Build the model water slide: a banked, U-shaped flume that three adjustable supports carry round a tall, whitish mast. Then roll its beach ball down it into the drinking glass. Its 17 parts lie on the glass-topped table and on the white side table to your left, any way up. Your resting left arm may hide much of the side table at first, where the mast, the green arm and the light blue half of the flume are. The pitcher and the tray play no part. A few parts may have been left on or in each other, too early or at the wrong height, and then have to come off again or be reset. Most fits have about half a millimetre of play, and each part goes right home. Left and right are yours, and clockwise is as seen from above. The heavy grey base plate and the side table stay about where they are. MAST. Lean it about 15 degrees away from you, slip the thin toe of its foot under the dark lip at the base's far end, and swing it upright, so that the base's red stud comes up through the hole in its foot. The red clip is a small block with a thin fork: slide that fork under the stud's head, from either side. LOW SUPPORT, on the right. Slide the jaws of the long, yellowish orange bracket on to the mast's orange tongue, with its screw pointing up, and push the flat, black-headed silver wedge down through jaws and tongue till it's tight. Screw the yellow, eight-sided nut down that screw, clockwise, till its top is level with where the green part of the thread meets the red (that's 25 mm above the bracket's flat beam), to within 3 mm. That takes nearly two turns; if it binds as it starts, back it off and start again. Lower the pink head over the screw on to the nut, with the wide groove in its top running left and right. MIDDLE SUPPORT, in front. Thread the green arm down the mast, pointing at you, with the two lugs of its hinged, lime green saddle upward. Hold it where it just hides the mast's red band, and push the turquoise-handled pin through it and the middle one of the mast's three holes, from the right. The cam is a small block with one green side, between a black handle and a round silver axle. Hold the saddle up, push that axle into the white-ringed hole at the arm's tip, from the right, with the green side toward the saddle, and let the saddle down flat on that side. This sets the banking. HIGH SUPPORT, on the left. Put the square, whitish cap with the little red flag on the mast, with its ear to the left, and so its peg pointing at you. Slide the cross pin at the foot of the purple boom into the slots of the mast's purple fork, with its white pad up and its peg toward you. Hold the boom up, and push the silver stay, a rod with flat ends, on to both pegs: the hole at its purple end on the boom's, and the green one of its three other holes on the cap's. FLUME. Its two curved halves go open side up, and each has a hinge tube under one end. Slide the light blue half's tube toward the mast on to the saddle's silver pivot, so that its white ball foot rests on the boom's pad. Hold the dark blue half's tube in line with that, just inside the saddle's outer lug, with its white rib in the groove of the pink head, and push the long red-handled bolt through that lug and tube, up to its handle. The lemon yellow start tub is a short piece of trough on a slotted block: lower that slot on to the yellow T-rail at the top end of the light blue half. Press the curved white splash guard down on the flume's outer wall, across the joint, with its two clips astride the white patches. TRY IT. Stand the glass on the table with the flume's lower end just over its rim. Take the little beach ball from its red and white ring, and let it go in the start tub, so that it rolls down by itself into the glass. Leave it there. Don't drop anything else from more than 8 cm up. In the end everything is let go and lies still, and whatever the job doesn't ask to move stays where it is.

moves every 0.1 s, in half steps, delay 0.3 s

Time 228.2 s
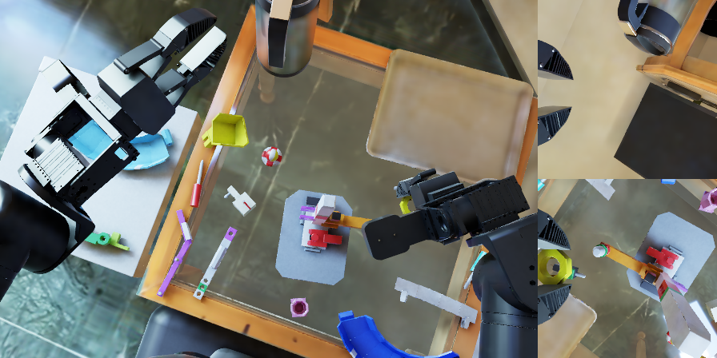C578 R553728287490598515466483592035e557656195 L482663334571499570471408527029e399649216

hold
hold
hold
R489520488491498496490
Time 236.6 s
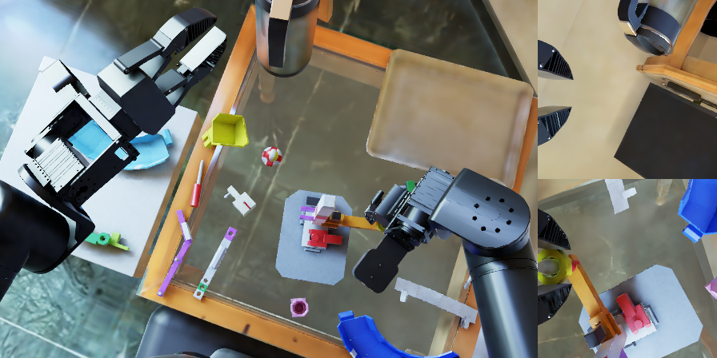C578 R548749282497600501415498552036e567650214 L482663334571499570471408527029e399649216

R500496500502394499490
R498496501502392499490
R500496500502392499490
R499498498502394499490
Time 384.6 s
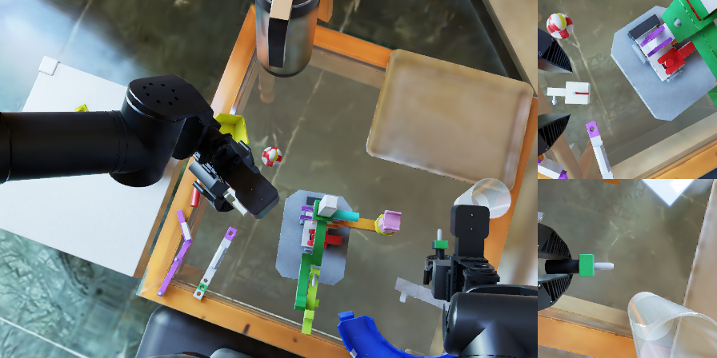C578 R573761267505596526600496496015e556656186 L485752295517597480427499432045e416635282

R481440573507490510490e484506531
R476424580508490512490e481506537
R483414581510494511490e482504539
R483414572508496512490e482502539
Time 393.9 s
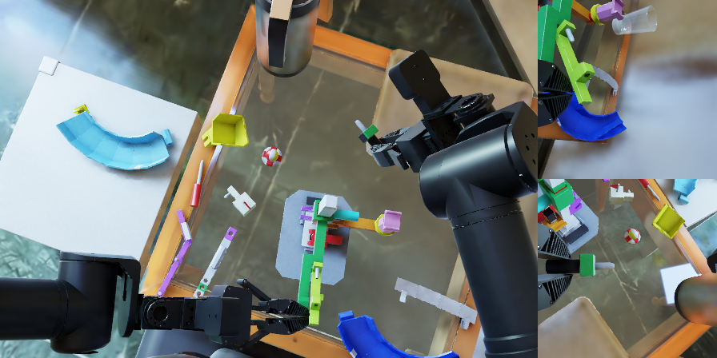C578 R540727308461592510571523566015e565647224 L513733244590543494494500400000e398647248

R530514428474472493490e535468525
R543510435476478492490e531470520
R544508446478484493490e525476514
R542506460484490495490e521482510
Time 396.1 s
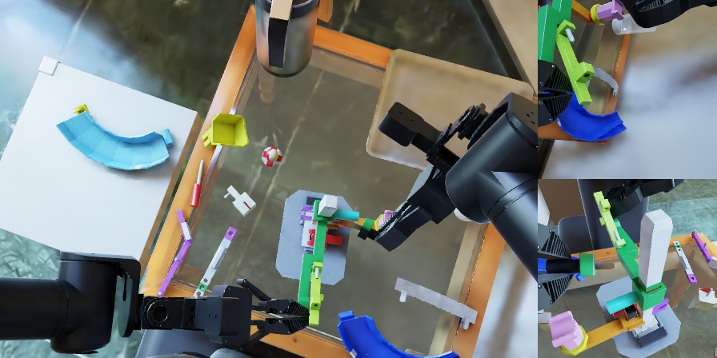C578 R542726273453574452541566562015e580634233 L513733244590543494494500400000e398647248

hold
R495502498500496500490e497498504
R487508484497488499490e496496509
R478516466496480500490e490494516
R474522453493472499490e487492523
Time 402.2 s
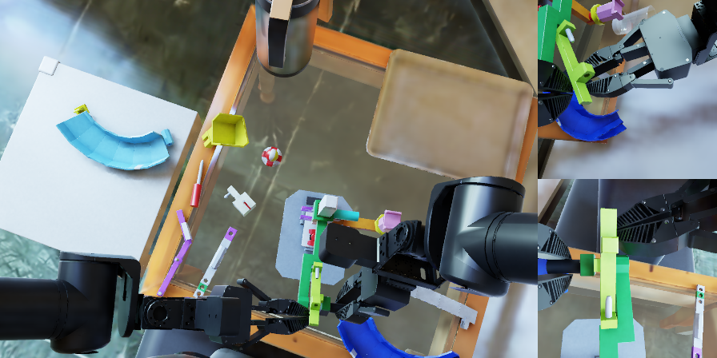C578 R527741247462585463511544589015e582610252 L513733244590543494494500400000e398647248

R496498500
hold
R504500498
R504500500
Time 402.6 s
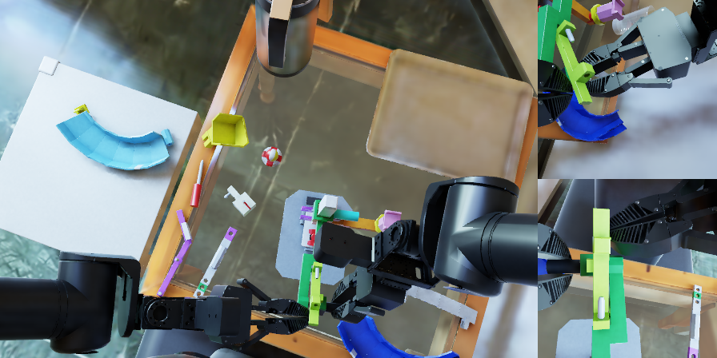C578 R525740247462585463510544589015e582611251 L513733244590543494494500400000e398647248

R504500500
hold
hold
hold
hold
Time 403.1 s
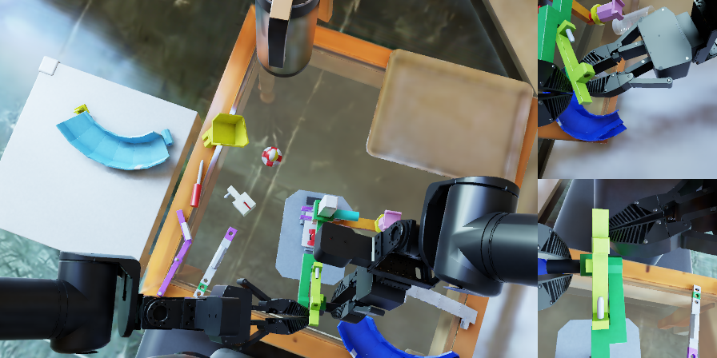C578 R526740247462585463510544589015e582611251 L513733244590543494494500400000e398647248

R497500499
R494500501
R492500502
R487498502501498497490
R486498503
R484498504e496506500
R486498503e498506496
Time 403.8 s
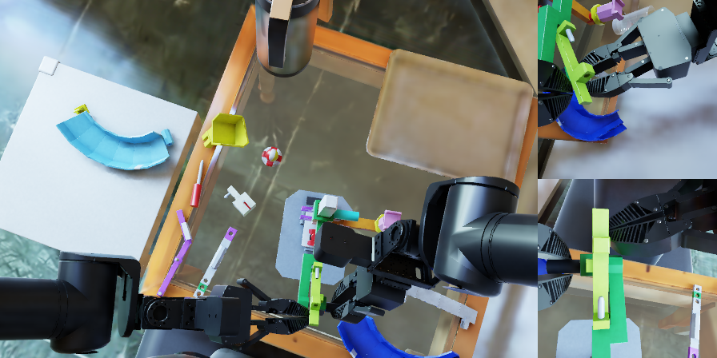C578 R526740247463585463511544589015e582612251 L513733244590543494494500400000e398647248

R486498503
R489498501499500498490
R487498502
R487498502
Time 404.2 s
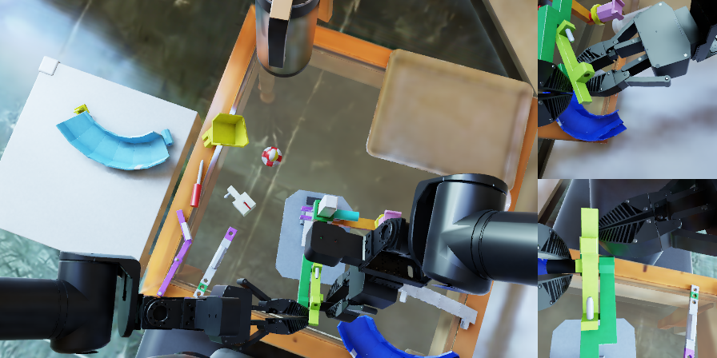C578 R523740247464585463511544589015e581612251 L513733244590543494494500400000e398647248

R492498502
R494498501
R494498501
R494500501
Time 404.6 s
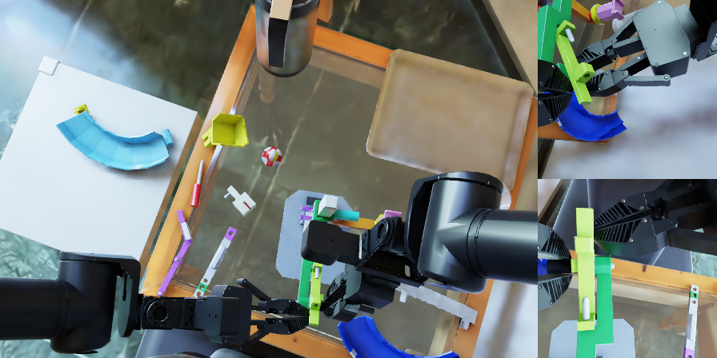C578 R523740247464585462511544589015e581612251 L513733244590543494494500400000e398647248

R494500501
R496500500
hold
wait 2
L501506497
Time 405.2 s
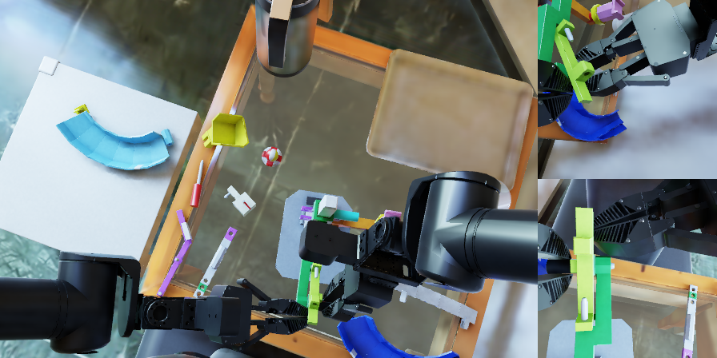C578 R522740248465586462511544589015e580612252 L513733244590543494494500400000e399647248

L501512493
L500514491
L499514489
L499514489
L498514487
L498510492
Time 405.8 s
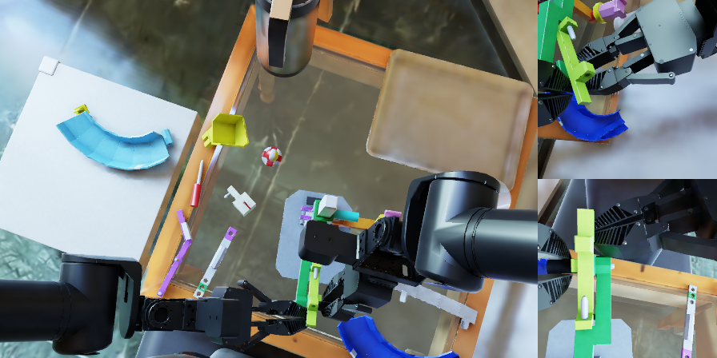C578 R522740248464586462511544589015e580612252 L513735243590543495494500400000e400648247

L498506496
hold
hold
hold
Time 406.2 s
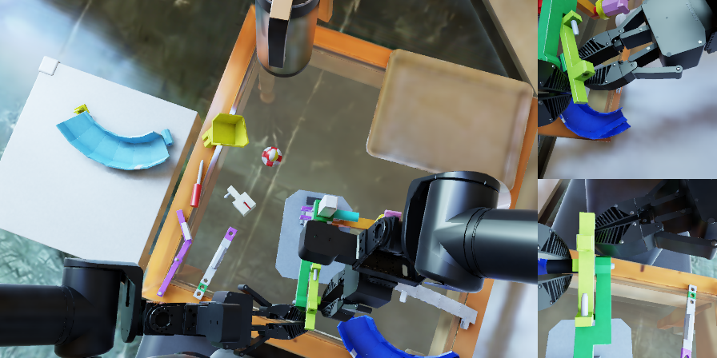C578 R522740248464586462511544589015e580612252 L513737242590543494494500400000e401649246

R500500500500498500517
R500500500500498500517
R501500502502500499515
R503500501502500499506
hold
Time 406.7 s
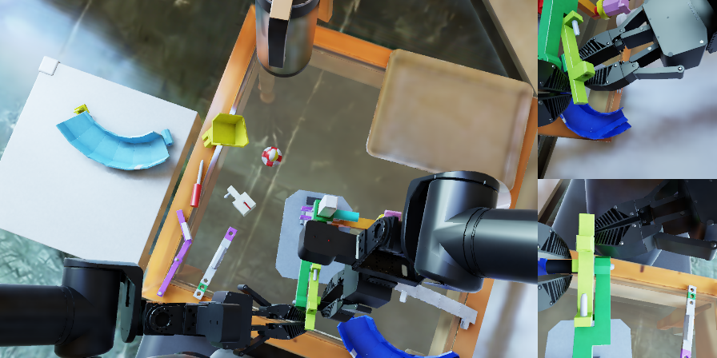C578 R521740248464585462511544589020e580612252 L513737242590543494494500400000e401649246

R505500502
R505500502
hold
R513476511
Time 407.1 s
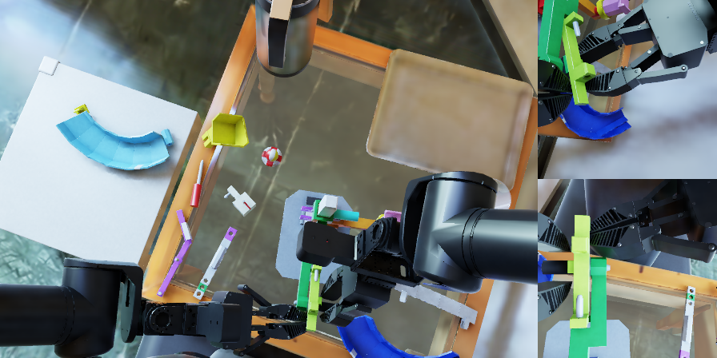C578 R521740247465586462510544589030e580612252 L513737242590543494494500400000e401649246

R520454521
R511442530495496496500
R497442529489492492500
R469448532485484488500
R452458529481480485500
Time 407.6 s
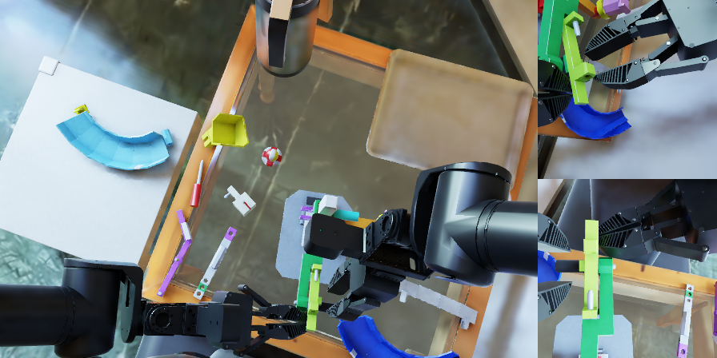C578 R524734250466586462510544589030e581607253 L513737242590543494494500400000e401649246

R464476521489486492500e451506523
R488494511e493510499
hold
hold
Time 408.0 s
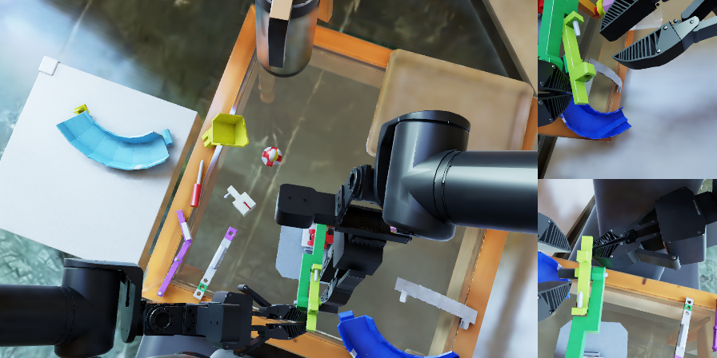C578 R519724255478583449505554584030e572602261 L513737242590543494494500400000e401649246

hold
R493498499501498502500e502504499
R474492498501494506500e504512494
R451482496498488514500e506522490
R434474503501484520500e510532484
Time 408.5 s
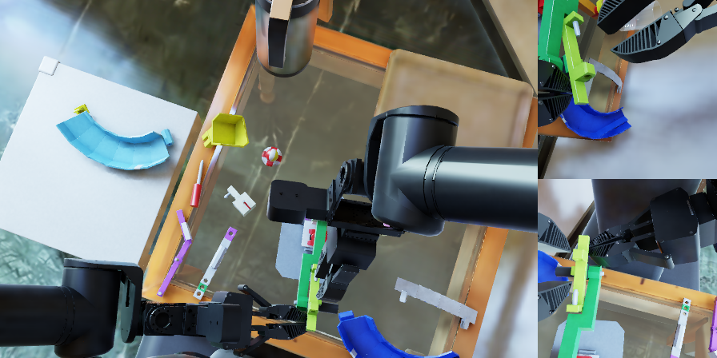C578 R519724256479583448505554584030e571603260 L513737242590543494494500400000e401649246

R429468514505484522500e513538477
R430460525507486523500e516542474
R440456540513488520500e518542470
R455454552516492519500e518540468
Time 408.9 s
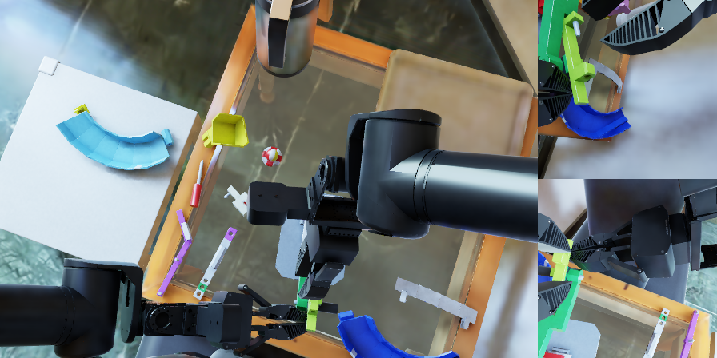C578 R510721257476581447491552585030e573608258 L513737242590543494494500400000e401649246

R470456560516498514500e518538468
R492460563515502508500e516534469
R501464558514504506500e515528472
R506474546511506503500e510522477
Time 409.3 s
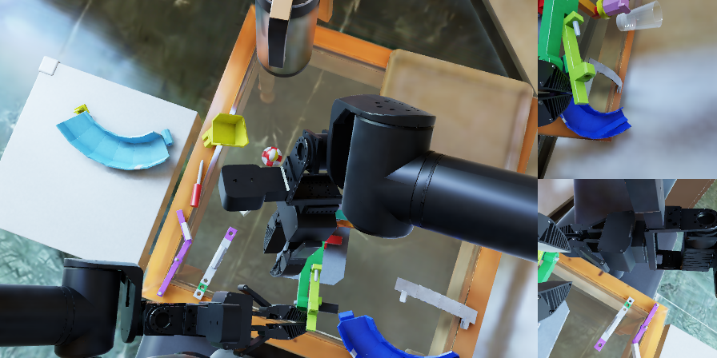C578 R500712266471583453477541588030e576616252 L513737242590543494494500400000e401649246

R505484527505504502500e506514486
R499492507e504506494
hold
hold
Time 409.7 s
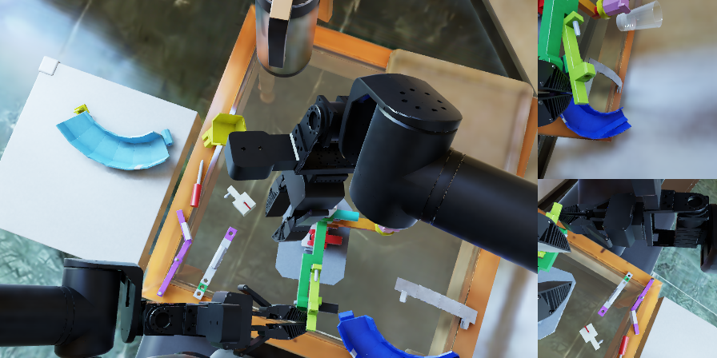C578 R501706277467587462478532592030e579621247 L513737242590543494494500400000e401649246

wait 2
R496498502501500502500e501504497
R486492512505502504500e497510495
R470484524509504509500e493518490
R457474538512508514500e486528487
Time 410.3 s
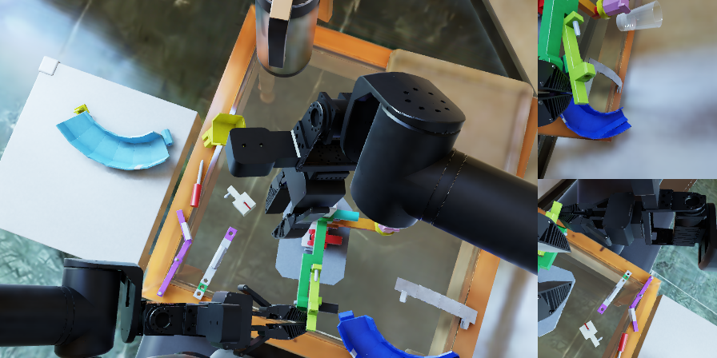C578 R501705278467587462478532592030e579622246 L513737242590543494494500400000e401649246

R446466548514510518500e480536483
R444456558515514521500e474542480
R452452569516520523500e472546472
R470450578517526520500e469548466
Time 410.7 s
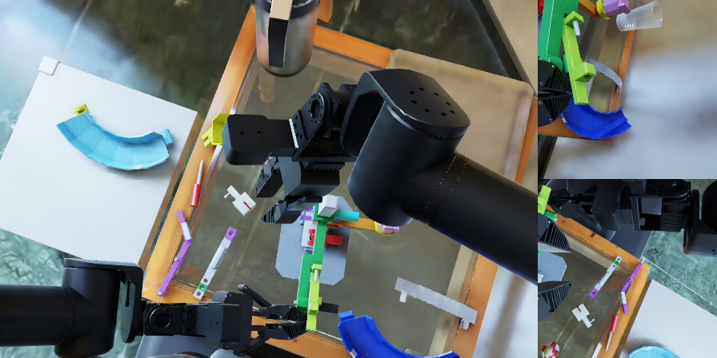C578 R496702285460587471481524595030e577627244 L513737242590543494494500400000e401649246

R490452582517532520500e466550461
R515458582515536520500e467552454
R547472579511542517500e467550449
R574488570507548514500e467548445
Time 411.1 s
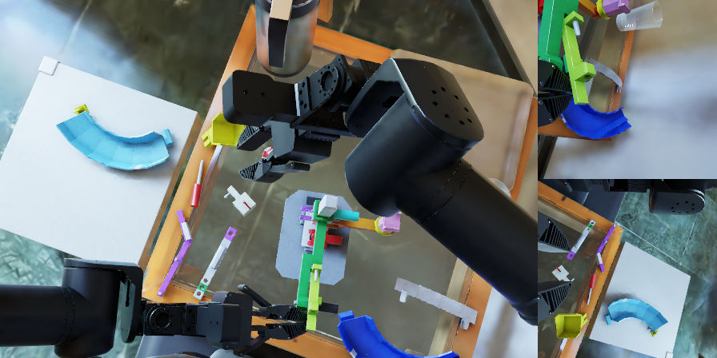C578 R490693300445583490495509599030e572636237 L513737242590543494494500400000e401649246

R602508553503550510500e467544440
R621524534499550507500e468540438
R637540513495552503500e470536437
R643554489491550500500e470530437
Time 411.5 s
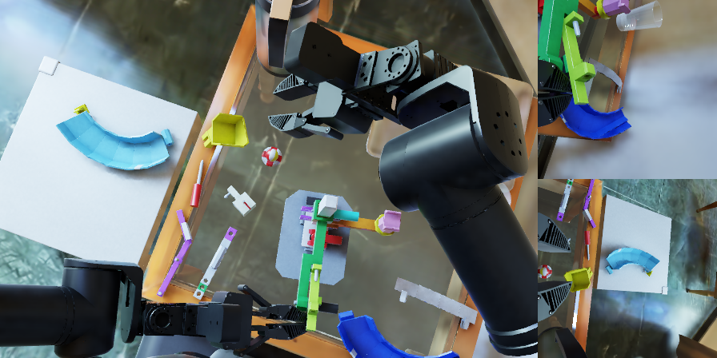C578 R504690316439578515526501597030e567645226 L513737242590543494494500400000e401649246

R636560468488546499500e471526439
R628562452487542497500e473520444
R611558445487536497500e476516449
R589550445487530497500e482512460
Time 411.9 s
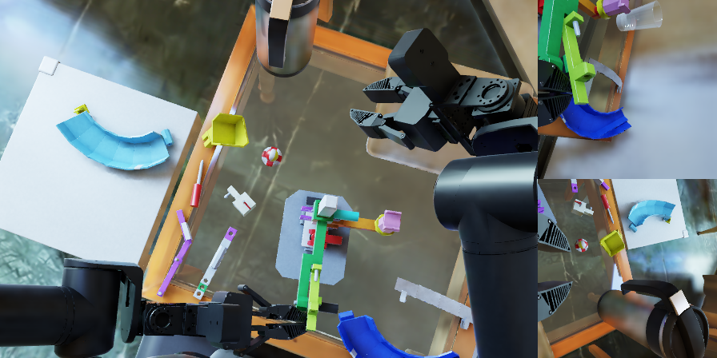C578 R535699317449580533559504581030e562652214 L513737242590543494494500400000e401649246

R563536456490522498500e484508470
R532520475496512500500e488504481
R505506493e492502493
R494500501
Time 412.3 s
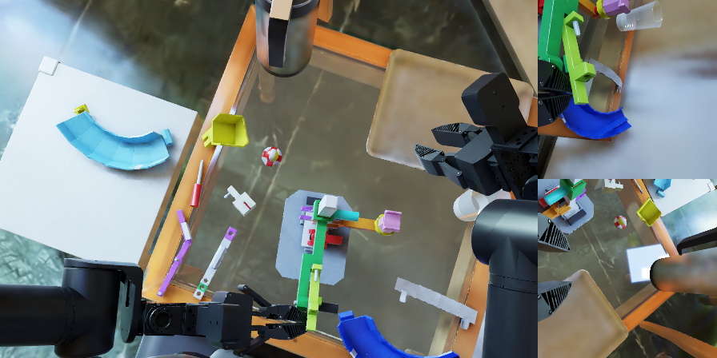C578 R558710306461585536577508563030e558655204 L513737242590543494494500400000e401649246

R491498505
R492498502
R490498503
R491500505
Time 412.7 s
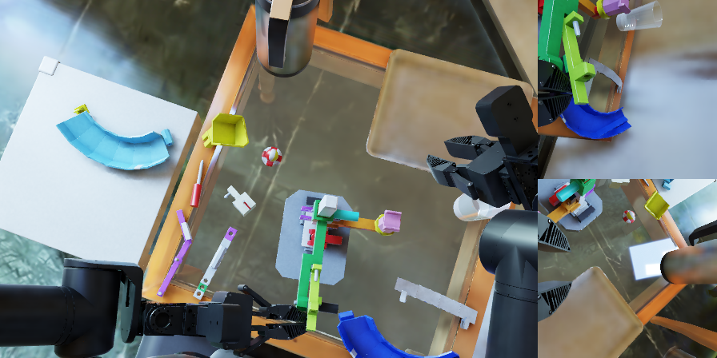C578 R561712304463585536579509560030e557655202 L513737242590543494494500400000e401649246

R495500503
hold
hold
L474488502
L447476502
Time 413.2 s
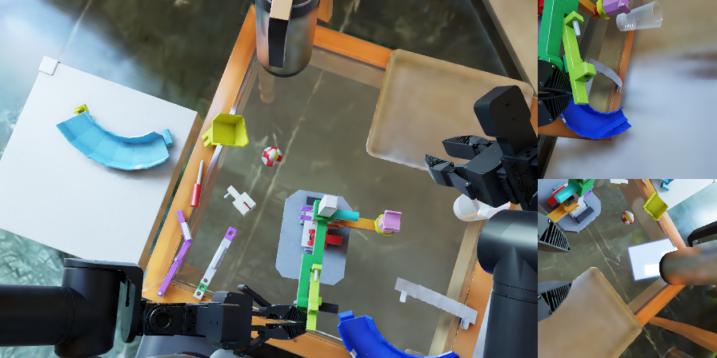C578 R561712304462585536579509560030e557655202 L513737242590543494494500400000e400649246

L436480515503506505540
L442486523507512510540
L455496539512520514538
L463506542512526519520
L470508551515526520508
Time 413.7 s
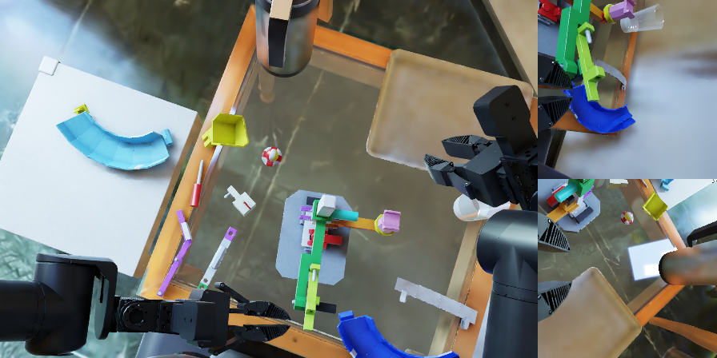C578 R560712304462585537579509560030e557656202 L503734243589545492491501400017e393644249

L471510553515524521500
L475514556514524522500
L480514557514524522500
L485518562516524523500
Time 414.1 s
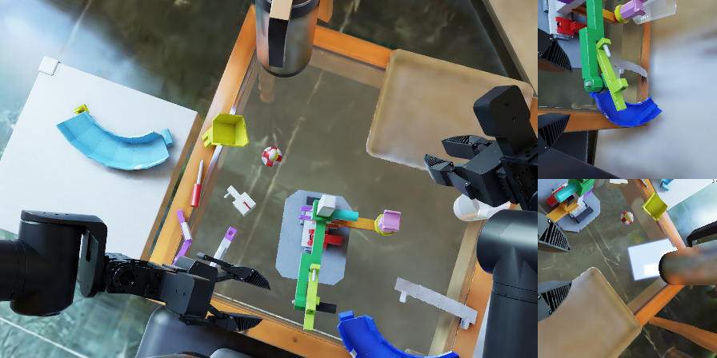C578 R560712304462585537579509560030e557656202 L495735251579558481472507404045e389638257

L488520565515522524500
L495522568515522524500
L494526571515522524500
L494530571515518524500
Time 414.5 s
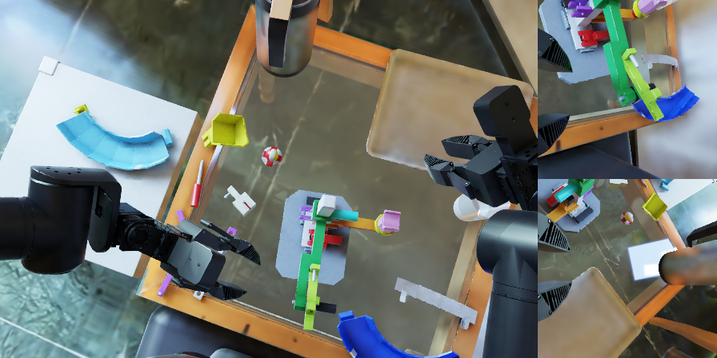C578 R560712304462585537579509560030e557656202 L490740261563573474454509412045e391635264

L492532572515516524500
L496520549510510515500
L494522550508510516500
L488532551508512520500
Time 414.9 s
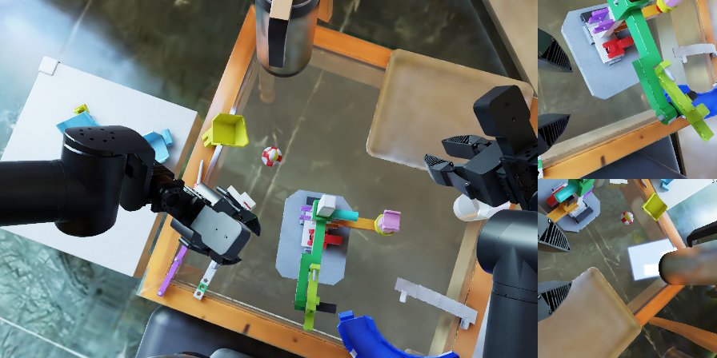C578 R560712304462585537579509560030e557656202 L488746274545585473439507421045e399636271

L495526556511510517500
L494514532507504510500
L495512525505504509500
L493516526505506509500
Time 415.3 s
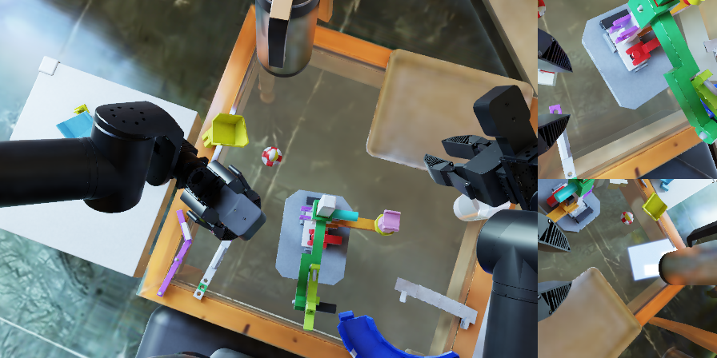C578 R560712304462585537579509560030e557656202 L487751284531592476432504427045e407637275

L497514529505504509500
L494512523505504509500
L498508519504504507500
L498508517503502505500
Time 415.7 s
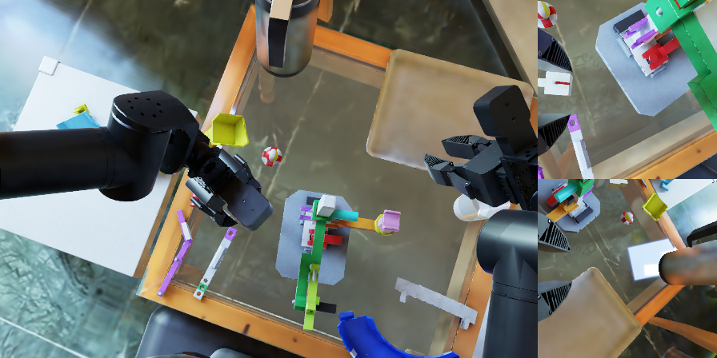C578 R560712304462585537579509560030e557656202 L486754290524594478429502430045e413638277

L497508515503502505500
L496508513
L497506515502502504500
L496504513
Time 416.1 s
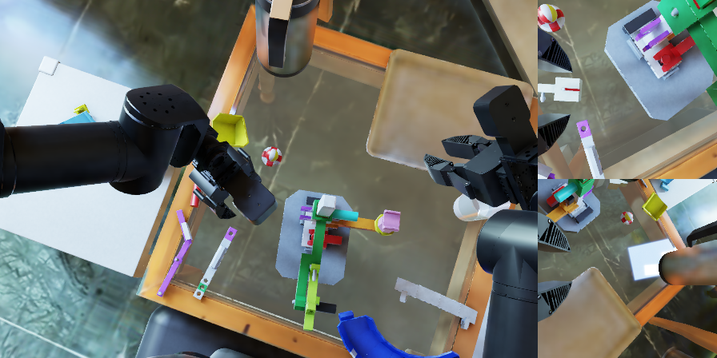C578 R560712304462585537579509560030e557656202 L485756293519596480427500431045e416638279

L501500506
hold
hold
hold
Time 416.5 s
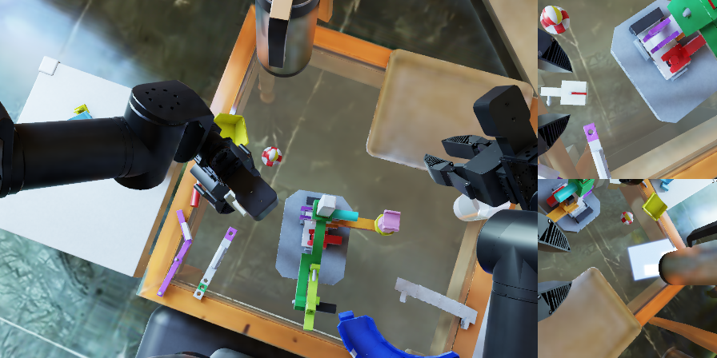C578 R560712304462585537579509560030e557656202 L485757295517596480426499432045e419638279

L502516499
L504528495
L503530492
L499524494
L498520496
L500518496
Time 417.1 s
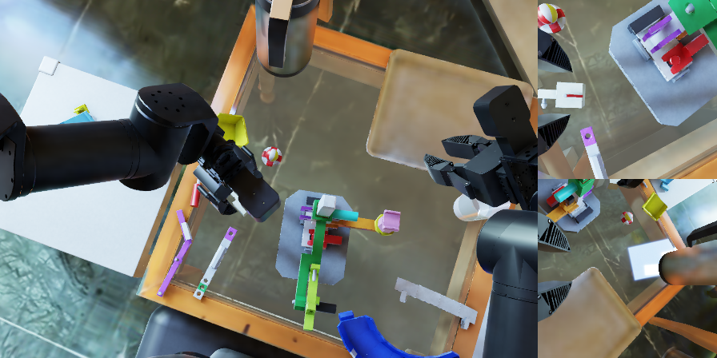C578 R560712304462585537579509560030e557656202 L486761294517596480426499432045e422640278

L500516496
L500514496
L501516497
L501514497
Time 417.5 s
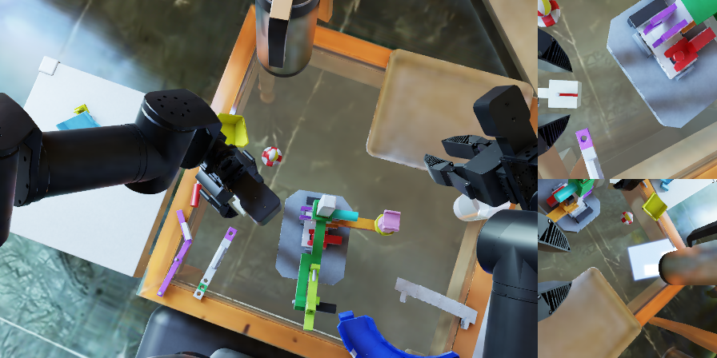C578 R560712304462585537579509560030e557656202 L486764294517597480426499432045e425641277

L499506498500500500460
L497502499500500500460
L499500498500500500465
L499500498500500500471
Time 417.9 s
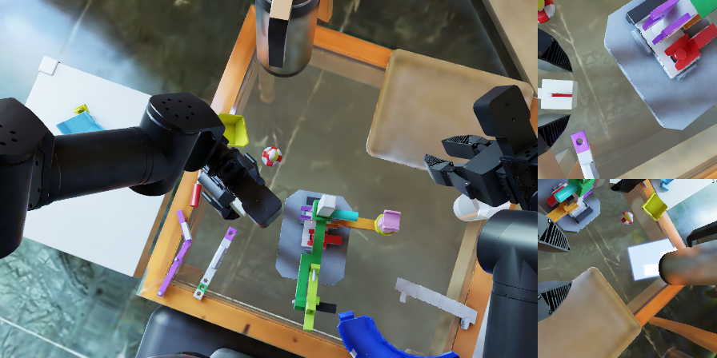C578 R560712304462585537579509560030e557656202 L487767293517597480426499432040e428642276

L497502499500500500471
L496502502500500500471
hold
hold
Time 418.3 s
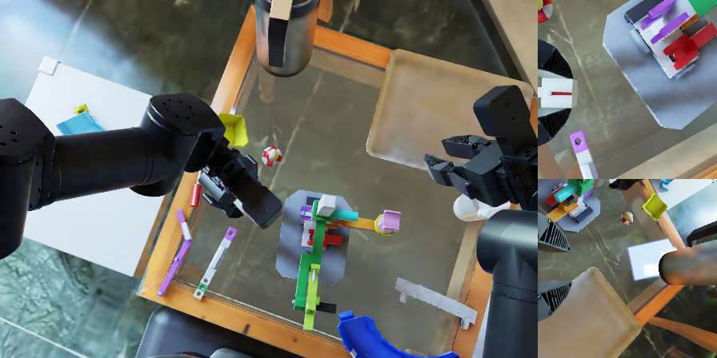C578 R560712304462585537579509560030e557656202 L487767293517596480426499432030e428643276

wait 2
L498484501
L498466501
L505454502
L513450503
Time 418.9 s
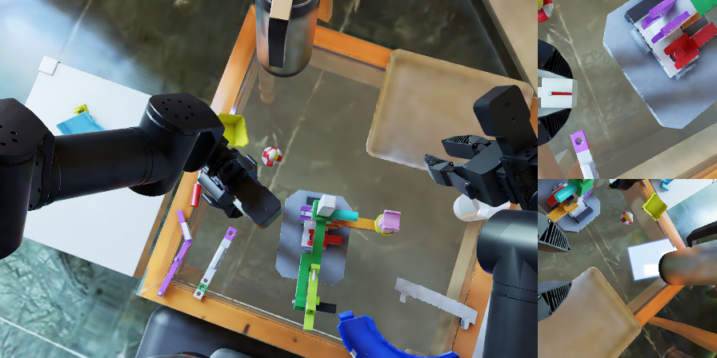C578 R560712304462585537579509560030e557656202 L486767293517596480426499432030e427642276

L513468503
L510488502
L506496499
L504496500
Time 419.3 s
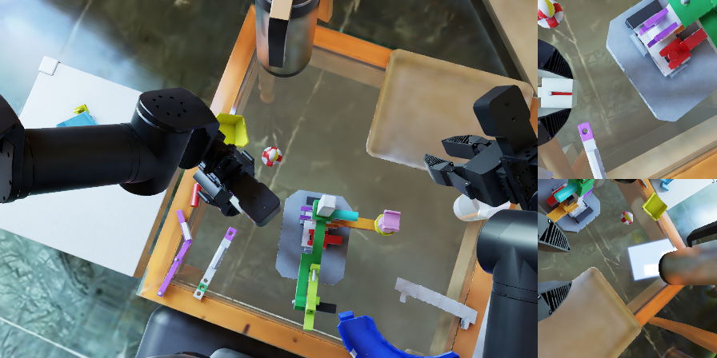C578 R560712304462585537579509560030e557656202 L486759293517597480426499432030e420639278

L505496502
L504498503
L503498501
L503498501
L504498500
hold
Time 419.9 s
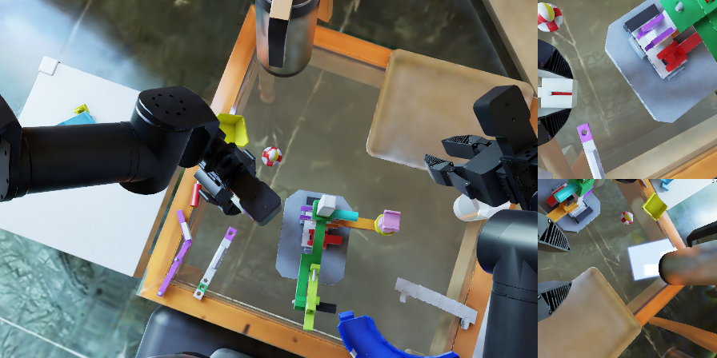C578 R560712304462585537579509560030e557656202 L486759293517597480426499432030e420639279

hold
L507496501e501498502
L522488509502494495490e500496504
L543478518503488487490e502492508
L557466527502482486490e503488514
L568454537502478483490e505486518
L581442539503474480490e506482520
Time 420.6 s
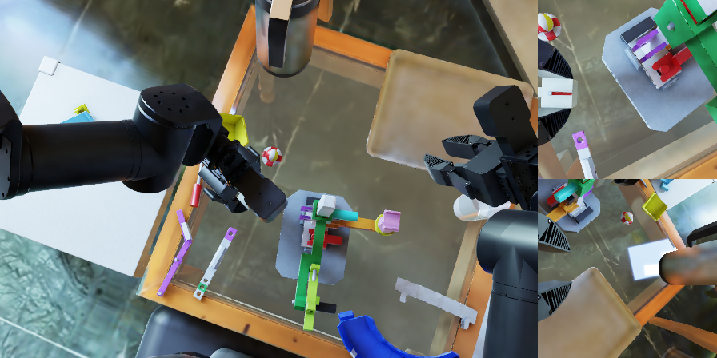C578 R560712304462585537579509560030e557656202 L490756295521596481429502430030e420638279

L584436540503470480490e507478523
L582428541502468481490e508476525
L575424536501468484490e507472526
L567422531499470485490e507470528
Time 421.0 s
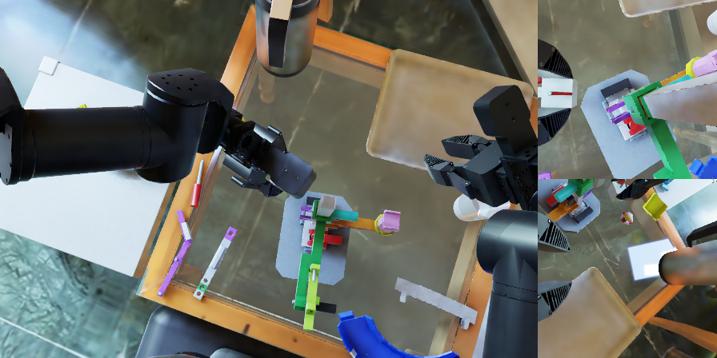C578 R560712304462585537579509560030e557656202 L506746302537592488444512418030e421635283

L558424522498472487490e507468528
L543430514497472495490e509466527
L531434500496476500490e509466527
L520438487496480502490e508464525
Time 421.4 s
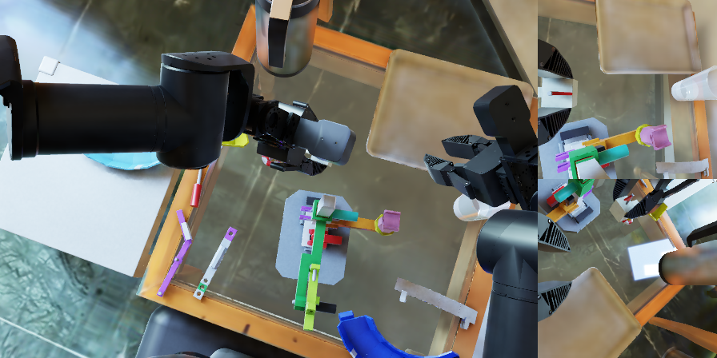C578 R560712304462585537579509560030e557656202 L521731309550587498468516407030e423630288

L510444477496484505490e507464523
L495452469496488509490e507464521
L484456465497492513490e506466520
L477460460498496514490e505468518
